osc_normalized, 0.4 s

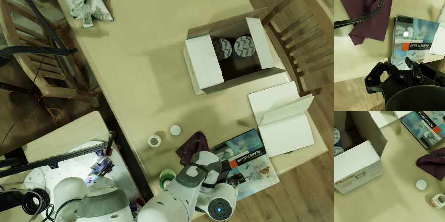R 499 -180 64, 29 -5 -96, 96 -2 29, 56. Camera 372 126 1270, 3 5 -100, 89 -46 0

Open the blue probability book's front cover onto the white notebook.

[0.027, 0.012, -0.020, -0.004, -0.013, -0.024, -0.28]
